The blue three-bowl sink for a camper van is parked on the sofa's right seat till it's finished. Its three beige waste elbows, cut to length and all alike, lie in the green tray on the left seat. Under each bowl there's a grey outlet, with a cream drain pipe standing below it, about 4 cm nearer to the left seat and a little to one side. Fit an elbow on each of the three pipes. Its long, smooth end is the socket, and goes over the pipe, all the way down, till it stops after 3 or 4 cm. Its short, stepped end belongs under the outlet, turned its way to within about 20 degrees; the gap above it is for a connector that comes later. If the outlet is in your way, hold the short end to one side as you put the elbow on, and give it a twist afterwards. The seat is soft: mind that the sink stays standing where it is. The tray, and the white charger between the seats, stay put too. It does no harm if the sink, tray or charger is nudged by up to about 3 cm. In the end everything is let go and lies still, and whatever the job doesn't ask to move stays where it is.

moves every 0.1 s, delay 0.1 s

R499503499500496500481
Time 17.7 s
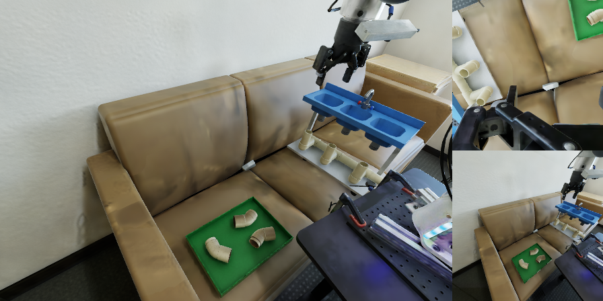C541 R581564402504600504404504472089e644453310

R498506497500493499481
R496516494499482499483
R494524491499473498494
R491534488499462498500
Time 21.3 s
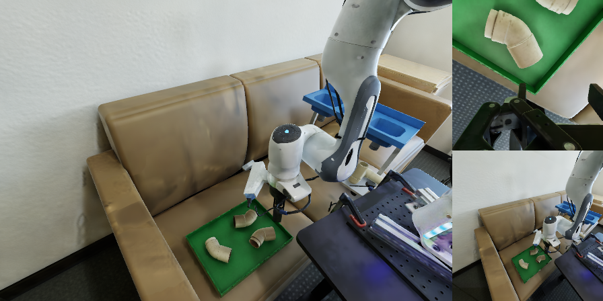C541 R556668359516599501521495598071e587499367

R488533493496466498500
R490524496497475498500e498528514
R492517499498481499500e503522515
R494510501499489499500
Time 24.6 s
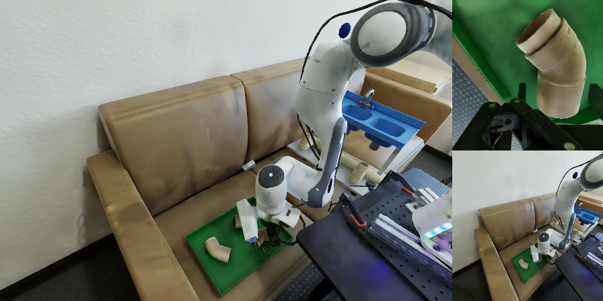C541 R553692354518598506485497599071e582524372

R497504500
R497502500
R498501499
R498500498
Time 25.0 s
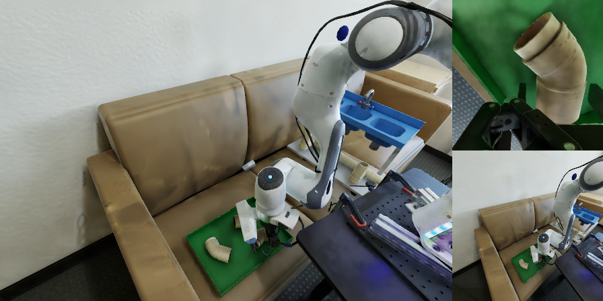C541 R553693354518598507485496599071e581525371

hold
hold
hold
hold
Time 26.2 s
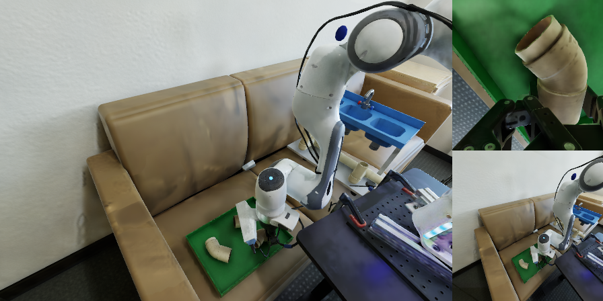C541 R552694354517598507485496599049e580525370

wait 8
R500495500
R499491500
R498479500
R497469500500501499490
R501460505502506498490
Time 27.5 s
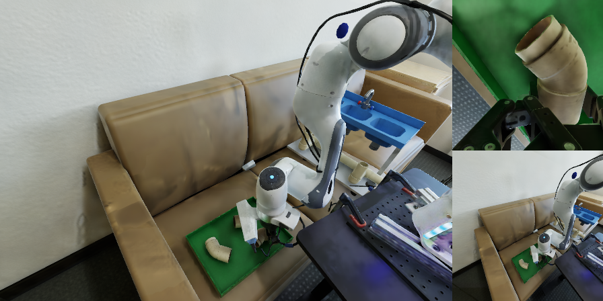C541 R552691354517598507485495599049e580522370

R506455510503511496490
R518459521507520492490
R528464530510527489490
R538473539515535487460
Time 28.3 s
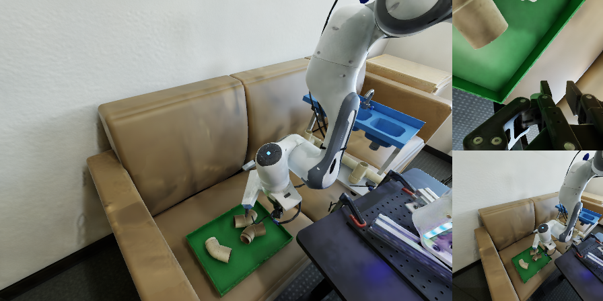C541 R565676373534593516530473592015e585508370

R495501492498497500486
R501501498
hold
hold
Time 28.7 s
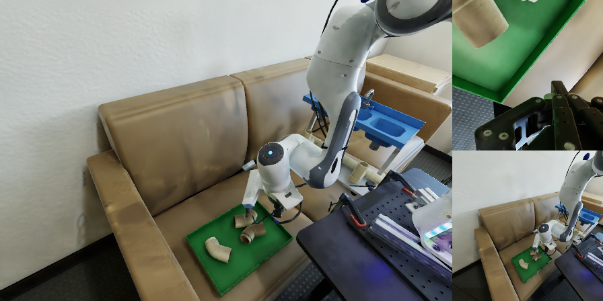C541 R564676371532594515528476593000e585508370

R496500497499498500540
R491500494497495500540
R478499487492486503540
R466498480488478506540
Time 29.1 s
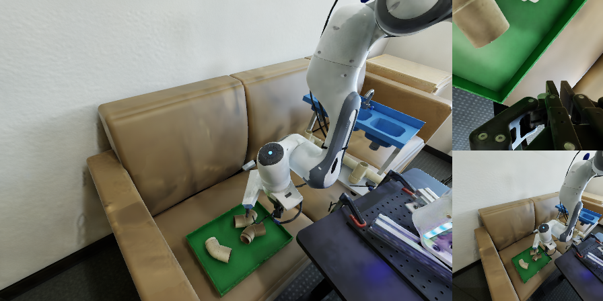C541 R563676370531594515526476594017e585508370

R455497475485472510540
R450496474484468512533
R454497477485470511525
R460498481487473510515
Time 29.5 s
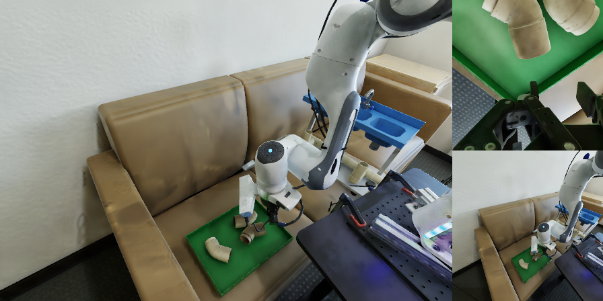C541 R552674362520598509502490600053e586507371

R469501486490480508506e513514519
R477504490493485506500e513516520
R484506493495491504500
R490508497496495502500
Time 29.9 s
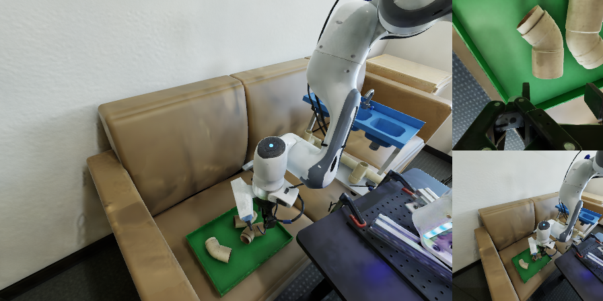C541 R544672358511599504482498598064e588508374

R492508499497497501500
R493508499498497501500
R493507499
R493507499
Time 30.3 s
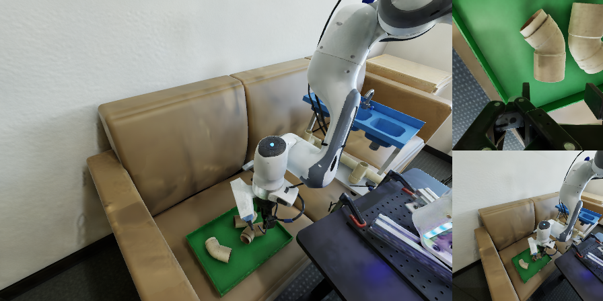C541 R543672357510599503480499598064e589509375

R494506500
R497505501
R499503501
hold
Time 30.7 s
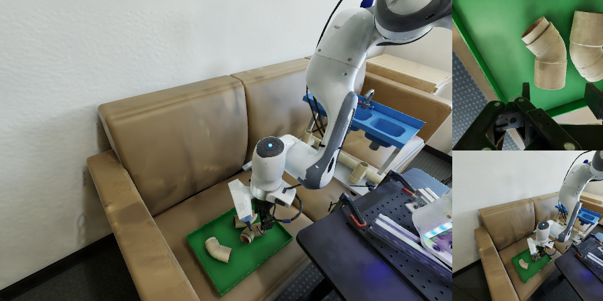C541 R541674357509600502479500598064e590511376

hold
R501498500
R501498500
R501498501
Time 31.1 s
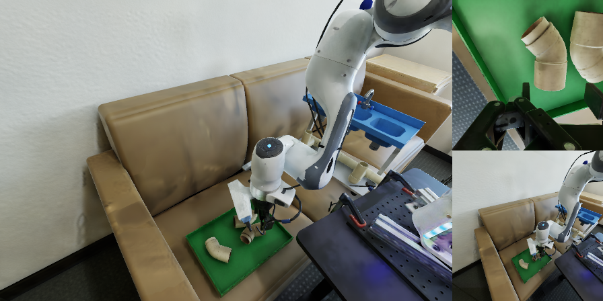C541 R541674357509600502479500598064e590512377

R501498501
R501498501
R501498501
R501498501
R501498501
R503502501
R505505501501501499500
R509513501501501497500
R514522500502501496500
R514528498501502496500e497525505
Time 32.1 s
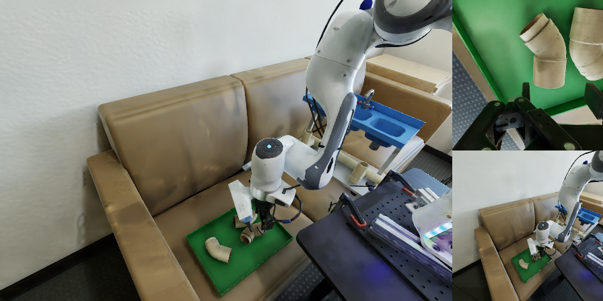C541 R544675358511599502479500598064e590513377

R511533498501502497500e496531505
R505533497
R500532498
R498530499
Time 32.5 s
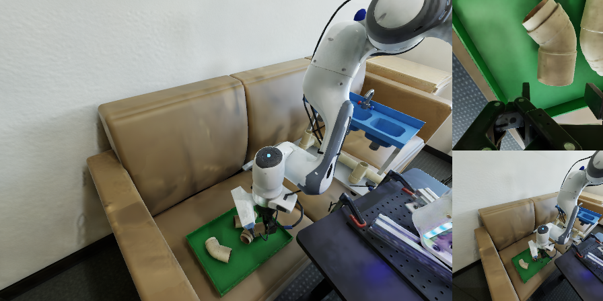C541 R547682357514599503479500598064e589518378

R496529500
R495527499
R495525498
R494522497e498524501
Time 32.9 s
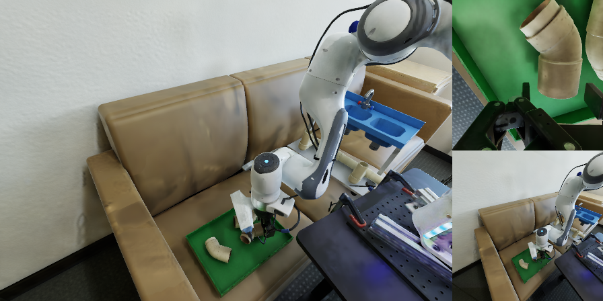C541 R546688358514599503479500598064e589524379

R494519497e498522501
R494516497
R494513496
R496510496
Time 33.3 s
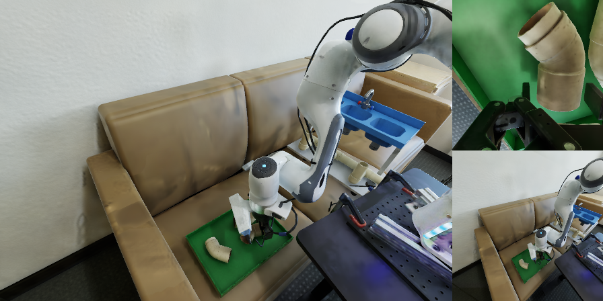C541 R545691358514599504479500598064e588527379

R497508497
R498507496
R498507496
R499507496
R499507496
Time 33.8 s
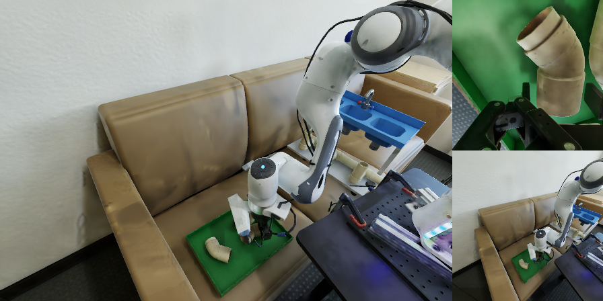C541 R545692358514599503479500598064e588528379

R499505498
R499503499
hold
hold
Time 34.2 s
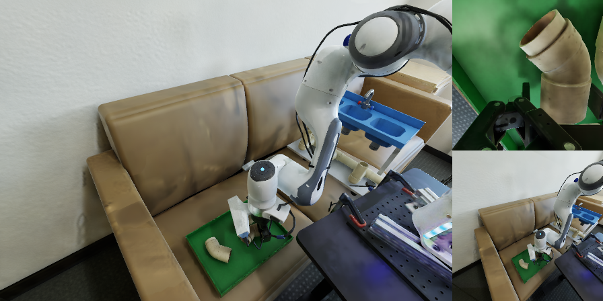C541 R545693357514599503480500598064e588530379

hold
hold
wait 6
R501498500500500500460
R501498500500500500460
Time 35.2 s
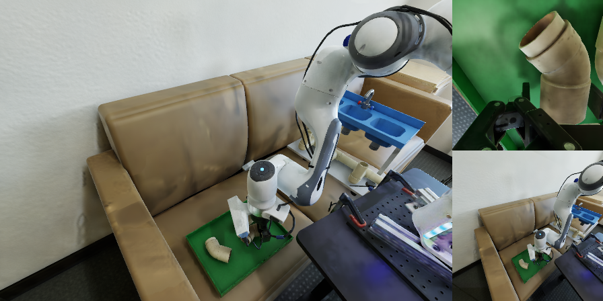C541 R545693357514599503480500598063e588530379

R501498500500500500460
R501498500500500500460
R501498500500500500460
R501498500500500500460
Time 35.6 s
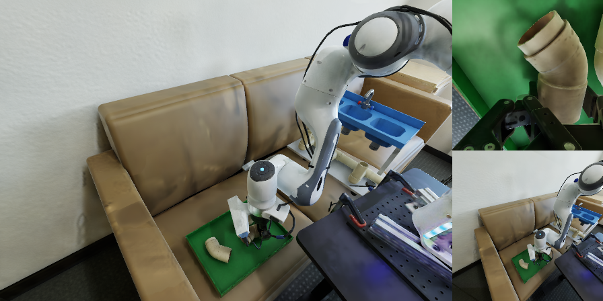C541 R544693357514599503480500598050e588530379

R501498500500500500460
hold
hold
hold
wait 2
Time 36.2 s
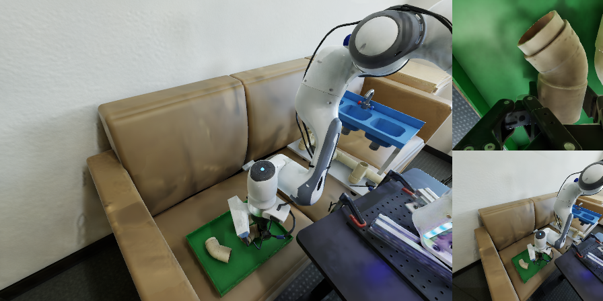C541 R545693357514599503480500598050e588530379

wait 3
R500497500
R499493500
R499481500
R499470500
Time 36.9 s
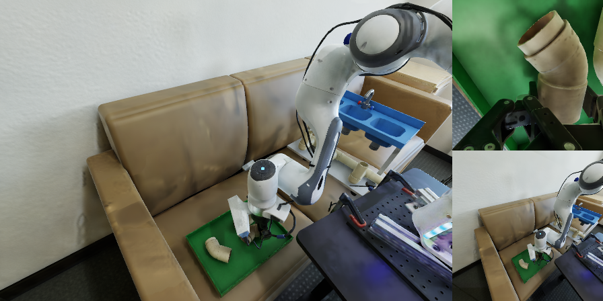C541 R545692357514599503480499598050e588527379

R504462505502505497490
R510457510504510495490
R521460520507519492490e513462503
R530465526510526489490e512466501
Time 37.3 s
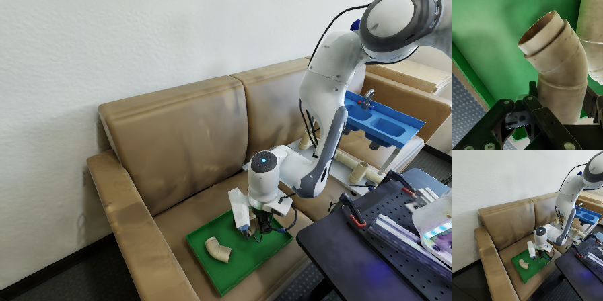C541 R546682360516598507487495599050e590520380

R541474535514534487490
R548481541518540486490
R552485544522543487490
R554487546525544487490
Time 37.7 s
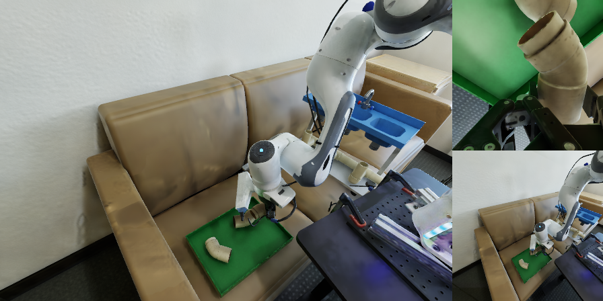C541 R559675373533593515522477595050e593513380

R554487546528543489490
R552486545530542489490
R550485544533540491490
R548484544536538491490
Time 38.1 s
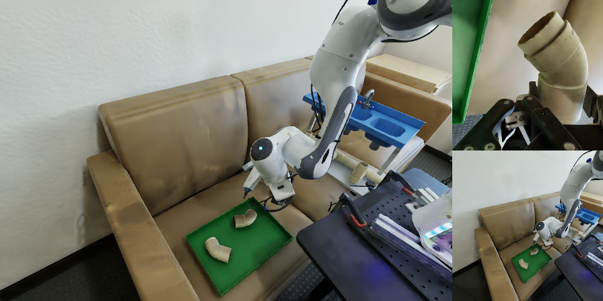C541 R577672388552582523554448566050e593510379

R546483544538536492490
R545483543540535493490
R544484542541533495490
R544484542543531496490
